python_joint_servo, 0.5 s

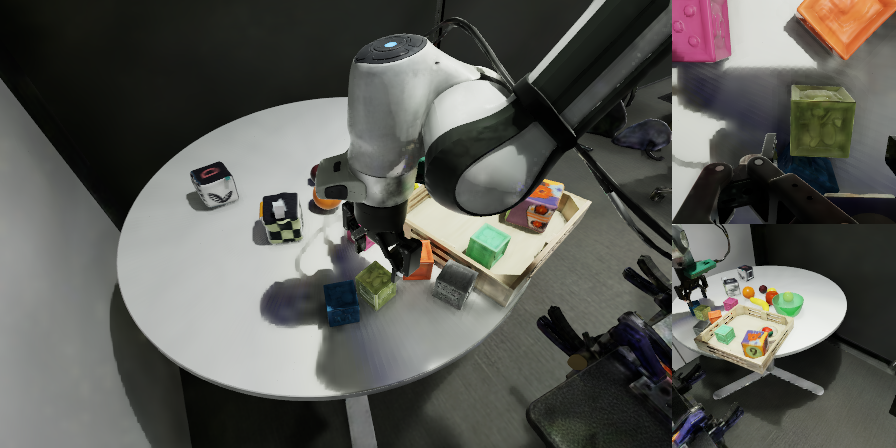R joints 2 34 33 -119 -33 147 -46, 468 347 90, 1 2 -100, -97 -26 -1, 80. Camera 163 535 554, 65 -26 -71, -44 -90 -8
arm.servo_j([0.039, 0.598, 0.578, -2.079, -0.579, 2.560, -0.800])
arm.gripper.move(0.080)

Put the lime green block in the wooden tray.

arm.servo_j([0.061, 0.621, 0.570, -2.044, -0.581, 2.525, -0.792])
